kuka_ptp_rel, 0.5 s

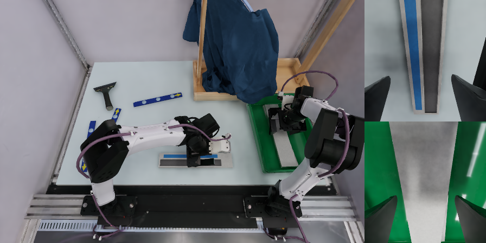R joints -19 102 61 -34 -5 -20, 312 -404 33, 27 1 -96, 3 -100 0, 88. L joints -59 108 75 -40 8 30, 191 -28 66, 4 -34 -94, -100 -1 -4, 87. Camera -126 11 858, 51 2 -86, 1 -100 -2

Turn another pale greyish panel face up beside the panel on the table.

R: PTP_REL {A1 0.01, A2 0.04, A3 -0.73, A4 0.83, A5 0.00, A6 0.01}
R: GRIP(88.0)
L: PTP_REL {A1 0.00, A2 0.00, A3 -0.14, A4 0.00, A5 0.00, A6 0.00}
L: GRIP(88.0)
